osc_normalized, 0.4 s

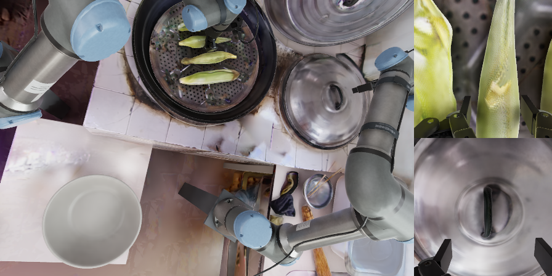R 709 -600 226, 0 -1 -100, 78 -63 0, 88. L 539 20 24, -1 1 -100, -68 -74 0, 56. Camera -23 27 1030, 22 -23 -95, 52 -79 31

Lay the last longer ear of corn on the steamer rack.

[0.000, 0.000, 0.000, 0.000, 0.000, 0.000, -1.00, -0.009, 0.022, 0.470, -0.001, -0.003, 0.000, -0.34]
